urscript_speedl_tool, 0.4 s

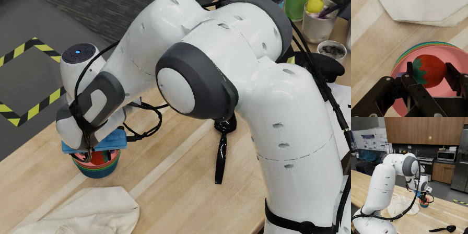R -186 1101 822, 2 100 -1, -100 2 -9, 48. Camera 1157, 0 76 65, 100 0 0

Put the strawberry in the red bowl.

speedl(in_tool([0.011, -0.011, -0.009, 0.02, 0.01, 0.01]), a=5)
rq_move(229)
